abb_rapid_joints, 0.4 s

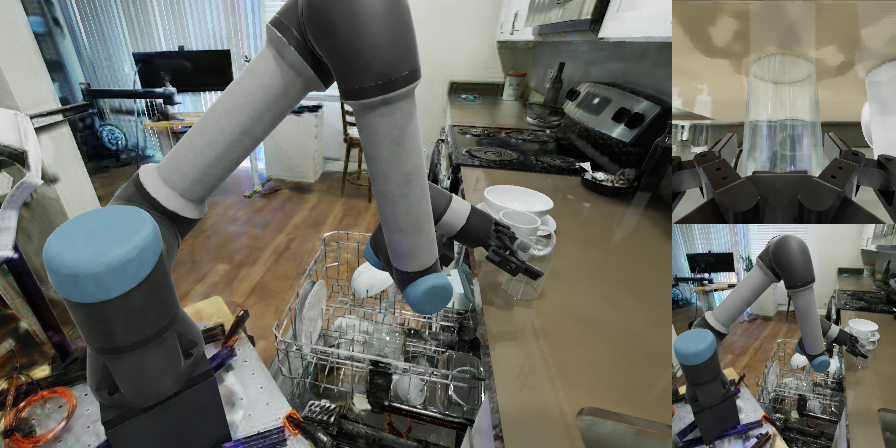R joints -202 -43 116 -226 -117 -167, 629 -232 76, 57 -72 -41, 78 62 0, 85. Camera 32 -425 435, 51 71 -49, 81 -58 1
MoveAbsJ [-202.3,-42.6,115.5,-226.0,-116.6,-167.3], vmax, fine, tool0;
g_MoveTo 84.9;

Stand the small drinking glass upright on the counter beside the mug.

MoveAbsJ [-201.2,-24.8,104.2,-258.2,-120.5,-179.4], vmax, fine, tool0;
g_MoveTo 85.0;
